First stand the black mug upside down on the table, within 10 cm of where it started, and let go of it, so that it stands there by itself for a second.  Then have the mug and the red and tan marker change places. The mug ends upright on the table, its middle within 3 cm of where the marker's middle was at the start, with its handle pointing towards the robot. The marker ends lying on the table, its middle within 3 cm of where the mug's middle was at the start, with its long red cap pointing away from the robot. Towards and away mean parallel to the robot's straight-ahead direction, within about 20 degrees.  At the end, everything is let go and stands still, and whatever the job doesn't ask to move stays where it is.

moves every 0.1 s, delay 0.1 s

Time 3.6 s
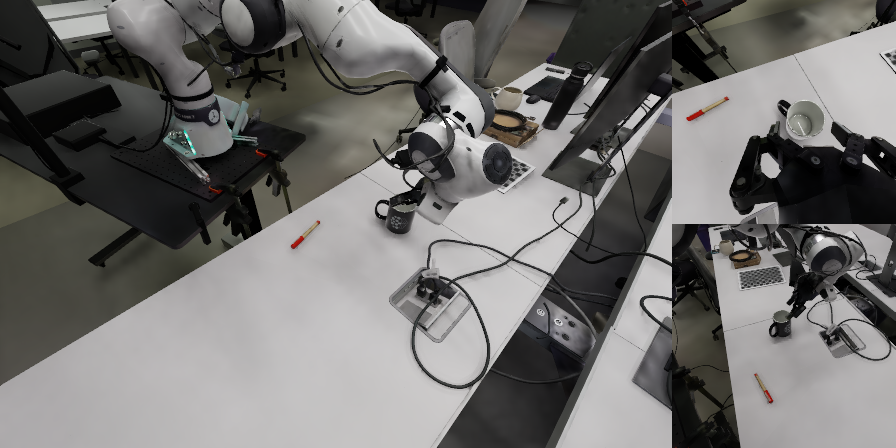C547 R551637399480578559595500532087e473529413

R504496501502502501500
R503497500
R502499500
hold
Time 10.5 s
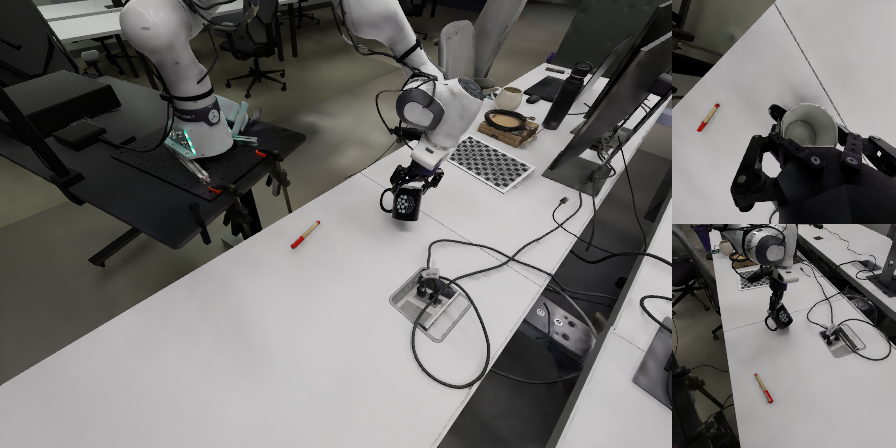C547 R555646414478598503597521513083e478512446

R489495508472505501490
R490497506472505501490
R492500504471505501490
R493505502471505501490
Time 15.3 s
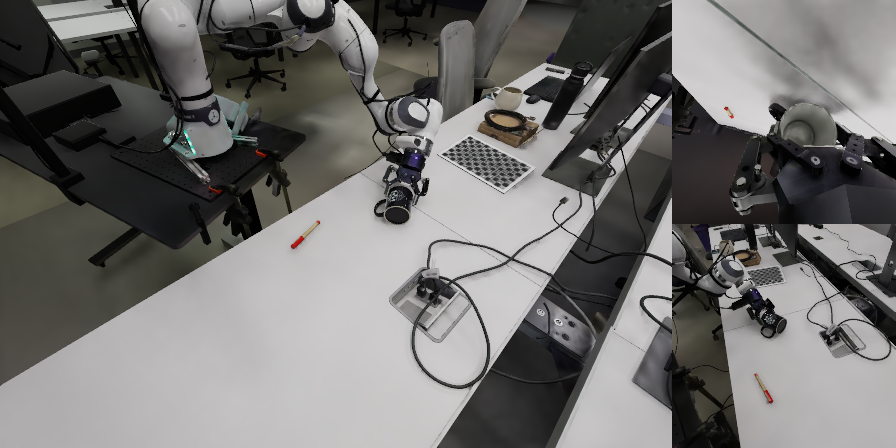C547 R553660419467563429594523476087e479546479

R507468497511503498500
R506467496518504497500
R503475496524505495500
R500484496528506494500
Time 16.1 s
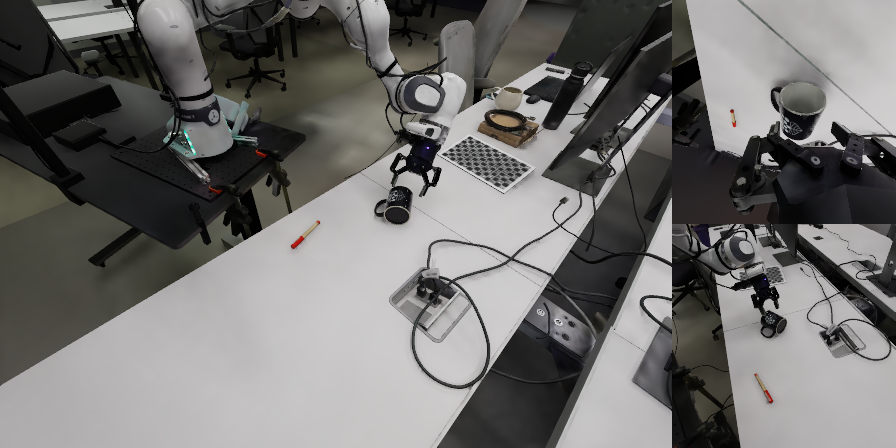C547 R556649418468585458594523475087e480526469

R498497498529505492500
R498498497528506492500
R498498496528506492500
R498499495528506492500
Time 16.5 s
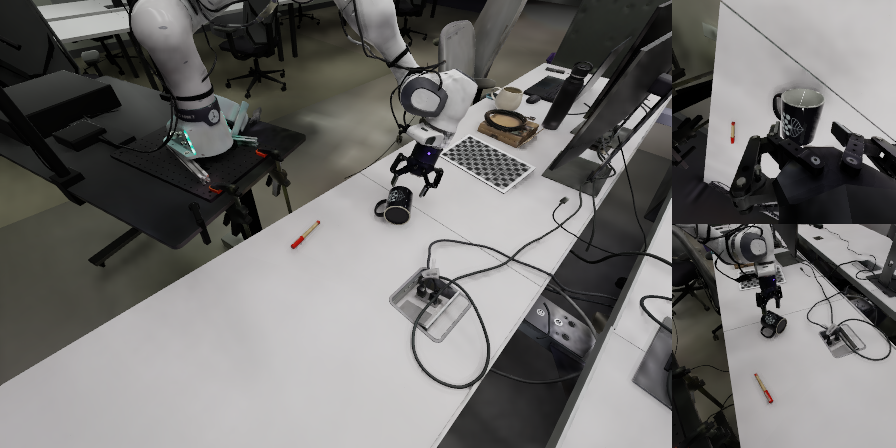C547 R555648418472595489594524475087e480517456

R499500494528506491500
R499500493527506491500
R499501492527506491500
R498502492526506492500
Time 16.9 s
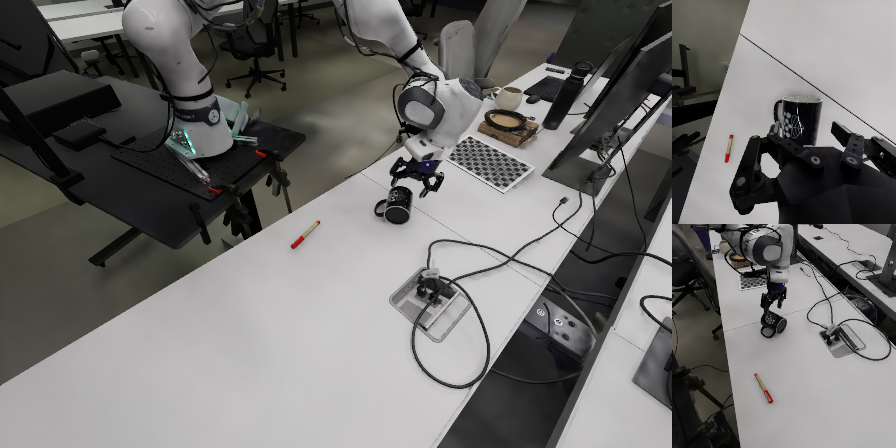C547 R556647417479597514594524476087e479514444

R497502493527506492500
R497502493527506493500
R499503492527507493500
R502505491527507492500
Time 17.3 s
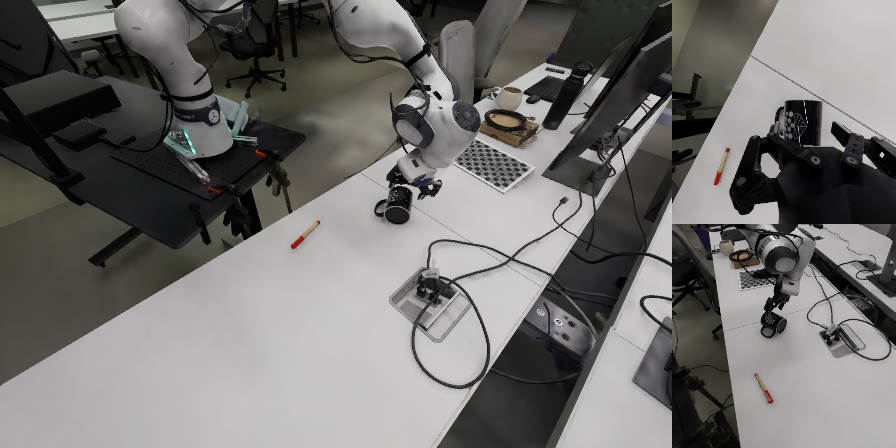C547 R554646417488589543594524476087e476514430

R504510490527507492500
R504515489526507492500
R504520489526507492500
R505522490527507492500
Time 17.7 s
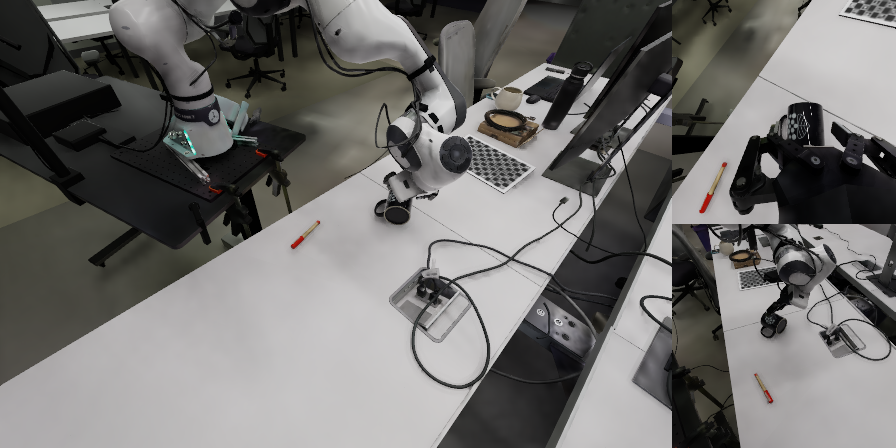C547 R553644416497575566594524477087e473519418

R504529491526508492500
R504533490524507493500
R503533490519506494500
R503533491512505496500
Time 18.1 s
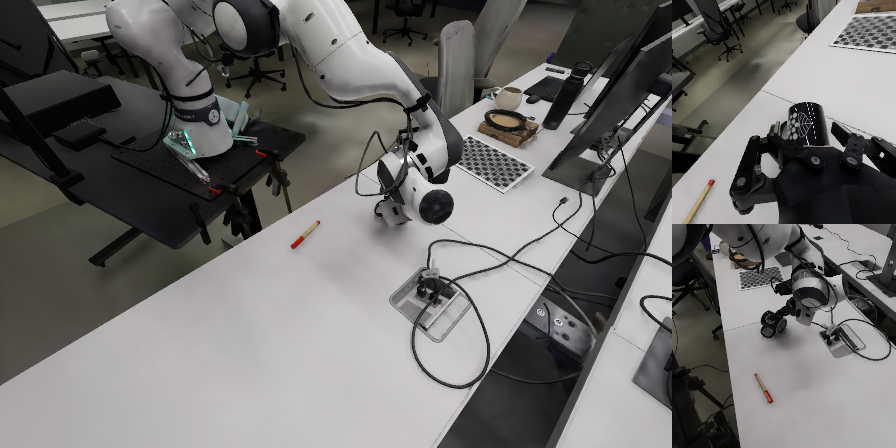C547 R552648416505557582594524478087e470531409

R504530493507504497500
R504526494504502498500
R503523495502502498500
R501523493
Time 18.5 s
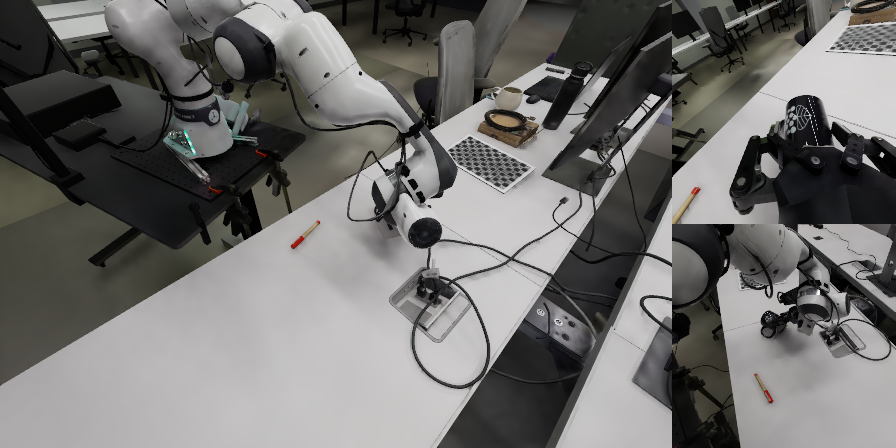C547 R552652416507553585594524477087e469538406

R499524493
R498524492
R498522492
R499520492
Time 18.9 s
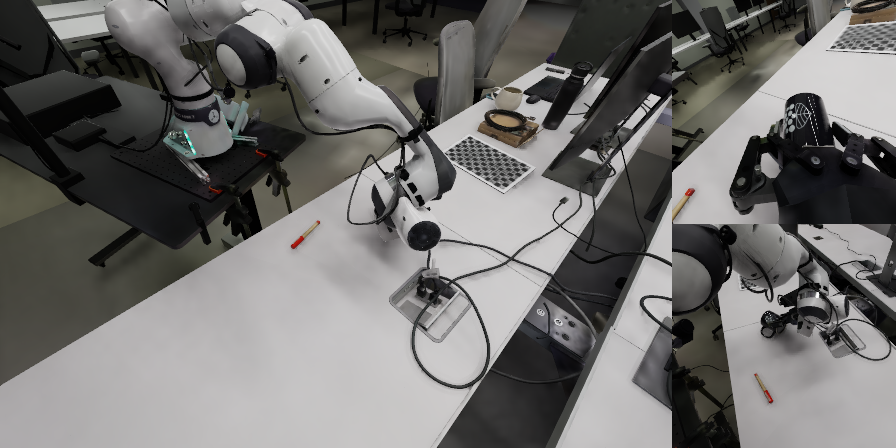C547 R552655417507552585595523478087e469541406

R499518491
R499517491
R499516491
R499516492
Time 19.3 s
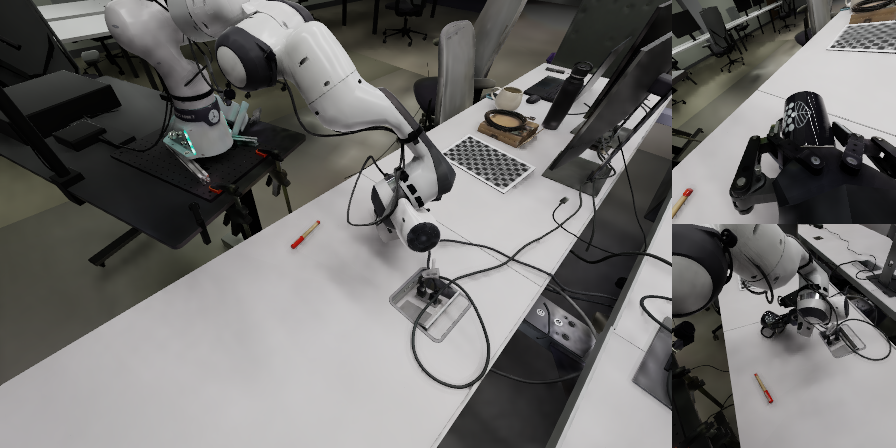C547 R552655416508552585595523477087e469542406

R498515492
R499512494
R500507496
hold
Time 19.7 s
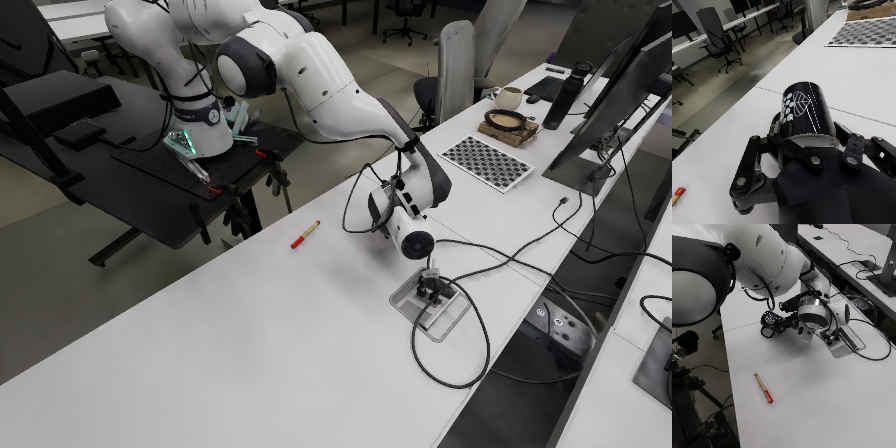C547 R552660414510552585594523475087e469545405

R501497500
R501497501
R500497501
R499498502
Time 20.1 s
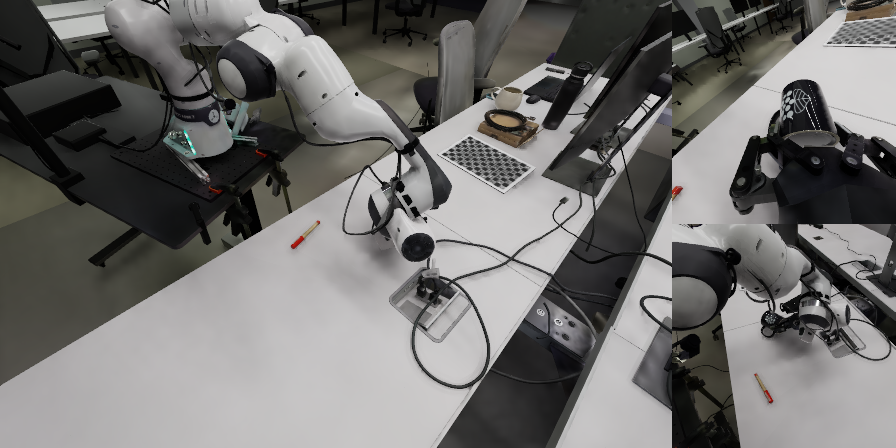C547 R552659414510552585594522476087e469546405

R498499502
R498499502
R498499502
R498499501
R498499501
R499498500
R499498500
R499498500
R499498500
R499498500
R499499501
R499499501
hold
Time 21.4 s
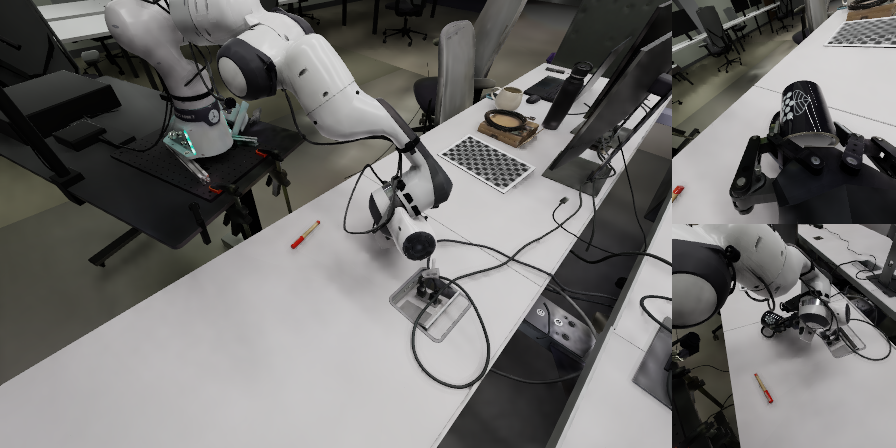C547 R552659414509552585594522476087e469546406

hold
R500501500501500500460
R500501500501500500460
R500501500501500500460
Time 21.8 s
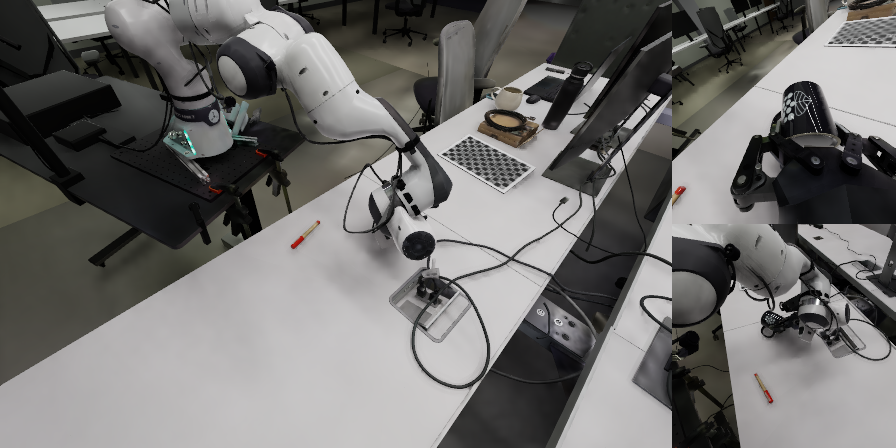C547 R552659415509552585594523476083e469545406

R500501500501500500460
R500501500501500500460
hold
hold
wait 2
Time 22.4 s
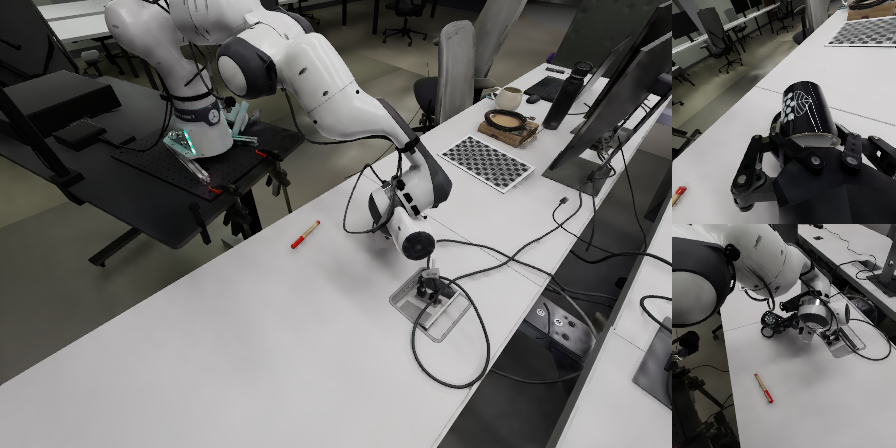C547 R551659415509551585594523476083e469545406

R501493499497500500490
R501485498494500501490
R500475499487500503490
R498465500479500505490
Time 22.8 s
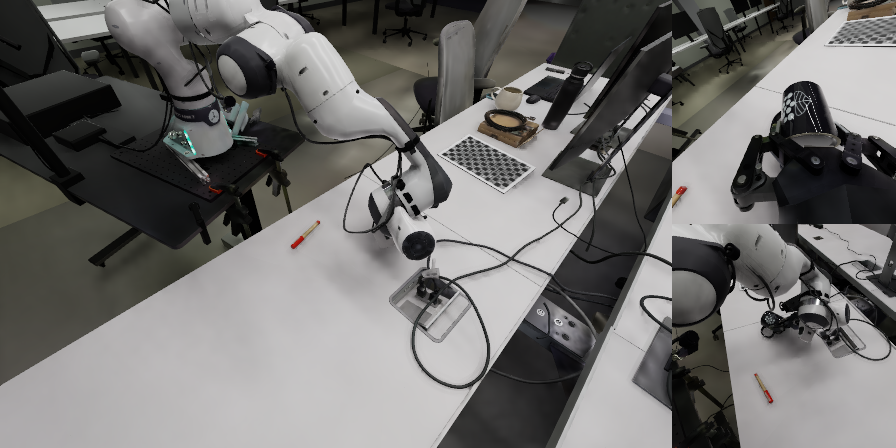C547 R552659414509552585594523475083e469543406

R495462503474500507490
R490462506471499508490
R483467507469498509490
R479473507469498509490
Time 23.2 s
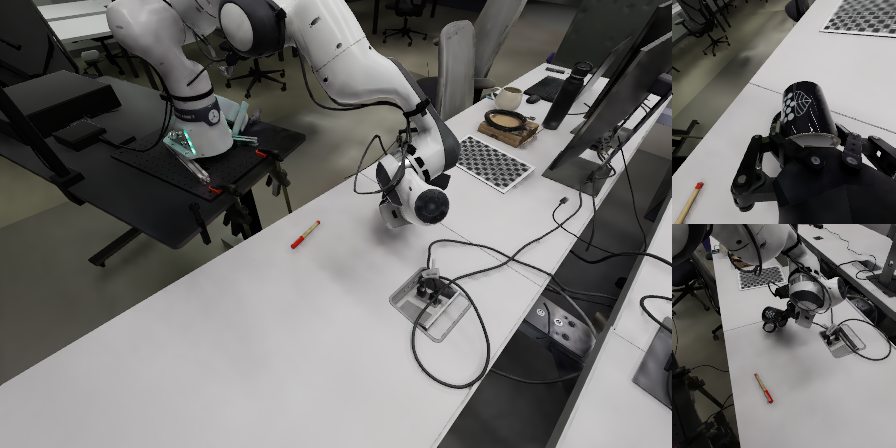C547 R555651414506572569592522468083e473525415

R476477506470498508490
R476480506470499507490
R477481505470499507490
R479482505470499507490
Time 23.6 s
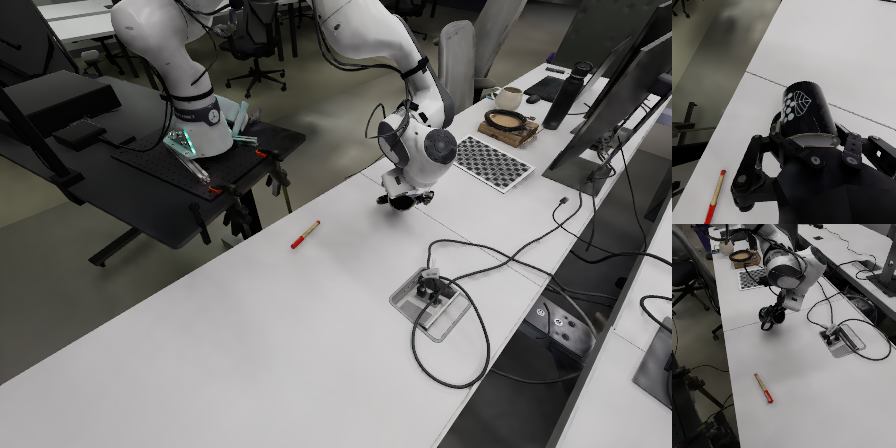C547 R552649416500587549591521463083e474512427

R481482505470498506490
R483482505471498506490
R485483505471498505490
R486484505471498505490
